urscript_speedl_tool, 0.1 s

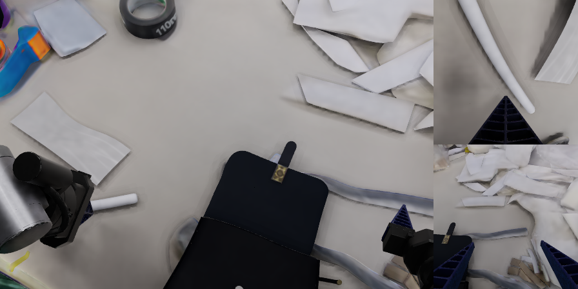R 308 656 161, 23 61 76, 96 2 -30, 103. L -226 840 222, 7 98 20, 34 -21 92, 0. Camera 879, 0 92 39, 100 0 0

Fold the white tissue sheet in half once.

speedl(in_tool([0.000, 0.000, 0.000, 0.00, 0.00, 0.00]), a=5) # right
rq_move(0) # right
speedl(in_tool([-0.001, 0.002, 0.006, 0.00, 0.00, 0.00]), a=5) # left
rq_move(255) # left
